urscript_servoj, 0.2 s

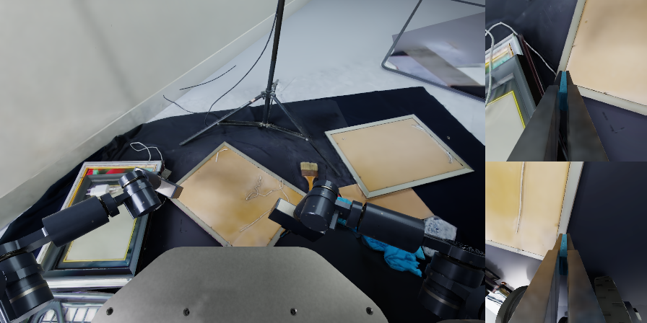R joints 131 -87 15 68 47 -72 -93, 428 -149 101, -1 20 -98, -43 -89 -17, 0. L joints -109 -84 144 -69 4 58 -31, 622 284 107, 47 -2 -88, -38 -91 -18, 0. Torso joints 18. Base. Camera 152 -1 903, 59 -1 -81, 0 -100 1
servoj([2.2913, -1.5254, 0.2691, 1.1892, 0.8204, -1.2537, -1.6316]) # right
rq_move(255) # right
servoj([-1.9037, -1.4715, 2.5151, -1.2018, 0.0626, 1.0130, -0.5451]) # left
rq_move(255) # left
set_torso([0.018])
set_base([0.000, 0.000, 0.0000])

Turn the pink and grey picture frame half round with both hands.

servoj([2.2804, -1.5291, 0.2747, 1.1663, 0.8300, -1.2367, -1.6296]) # right
servoj([-1.9008, -1.4685, 2.5170, -1.1685, 0.0811, 0.9707, -0.5382]) # left
set_base([0.000, 0.000, 0.0005])
